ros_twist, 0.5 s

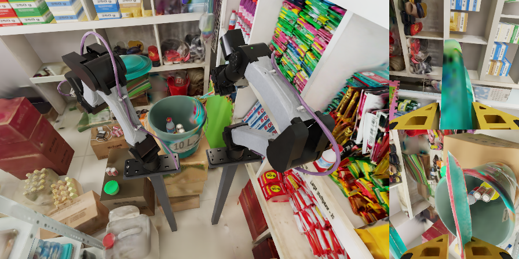R 177 -110 216, 57 20 -80, -80 -12 -59, 8. L 398 367 177, 100 -3 -7, 7 9 99, 23. Camera -373 54 638, 64 -10 -76, -15 -99 0

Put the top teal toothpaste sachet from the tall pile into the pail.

right_twist: {linear: {x: 0.035, y: 0.094, z: -0.013}, angular: {x: -0.01, y: -0.06, z: 0.44}}
right_gripper: {position: 0.000}
left_twist: {linear: {x: 0.000, y: 0.000, z: 0.000}, angular: {x: 0.00, y: 0.00, z: 0.00}}
left_gripper: {position: 0.000}
